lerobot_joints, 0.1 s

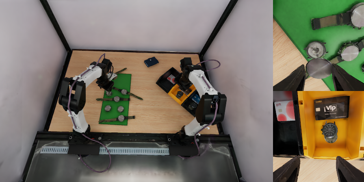R joints 4 92 73 -59 5 52, 331 -297 132, 23 -7 -97, -74 -66 -12, 53. L joints -16 104 76 -58 5 15, 323 193 79, 4 -8 -100, -54 -84 5, 39. Camera -203 19 972, 50 -2 -87, 1 -100 3
{"right_j1.pos": 3.6, "right_j2.pos": 91.9, "right_j3.pos": 72.7, "right_j4.pos": -58.5, "right_j5.pos": 5.0, "right_j6.pos": 52.0, "right_grip.pos": 57, "left_j1.pos": -16.4, "left_j2.pos": 104.0, "left_j3.pos": 75.6, "left_j4.pos": -58.3, "left_j5.pos": 4.5, "left_j6.pos": 15.1, "left_grip.pos": 42}

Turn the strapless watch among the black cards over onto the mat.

{"right_j1.pos": 2.6, "right_j2.pos": 95.0, "right_j3.pos": 71.9, "right_j4.pos": -60.0, "right_j5.pos": 9.0, "right_j6.pos": 48.3, "right_grip.pos": 57, "left_j1.pos": -16.9, "left_j2.pos": 106.8, "left_j3.pos": 75.0, "left_j4.pos": -60.1, "left_j5.pos": 0.2, "left_j6.pos": 15.8, "left_grip.pos": 35}
